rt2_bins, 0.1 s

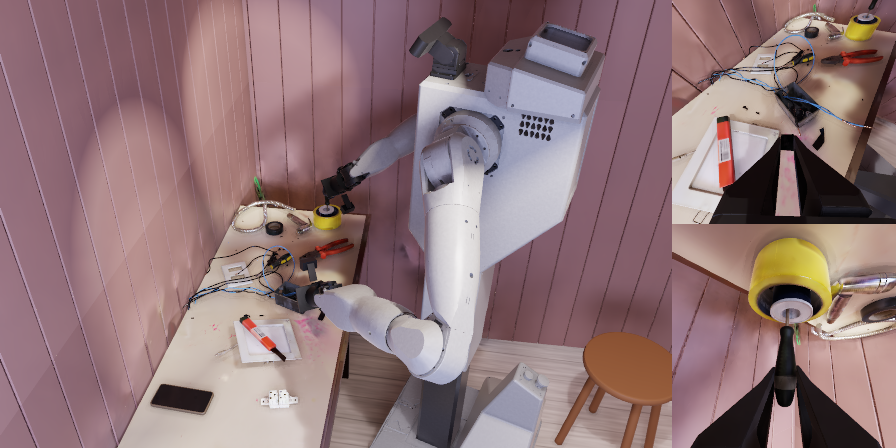R 576 -263 137, 63 -37 -68, 48 88 -3, 23. L 373 260 127, 67 -43 -60, -59 -80 -9, 16. Base. Camera -360 1457 1335, 38 -73 -56, -89 -46 0

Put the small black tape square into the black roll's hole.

0 128 128 126 128 128 128 255 134 122 136 127 125 130 217 128 128 128
